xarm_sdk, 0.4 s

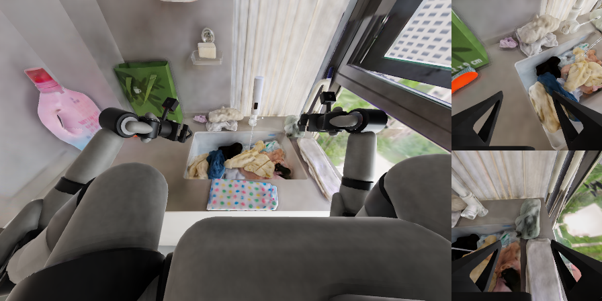R 557 -302 138, 81 -4 -58, -6 -100 0, 89. L 517 248 127, 70 -33 -64, -42 -91 0, 89. Base. Camera 64 61 471, 70 0 -71, 0 -100 0
right.set_servo_cartesian([556.7, -301.8, 138.2, -179.6, -54.5, -3.6])
right.set_gripper_position(840)
left.set_servo_cartesian([517.4, 247.7, 127.0, 179.9, -50.2, -25.1])
left.set_gripper_position(843)
base.move(0.0, 0.0, 0.0)

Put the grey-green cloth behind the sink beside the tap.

right.set_servo_cartesian([556.7, -301.9, 138.2, -179.6, -54.5, -3.7])
left.set_servo_cartesian([517.5, 248.0, 127.2, 180.0, -50.2, -25.1])
base.move(12.7, -0.2, 0.1)
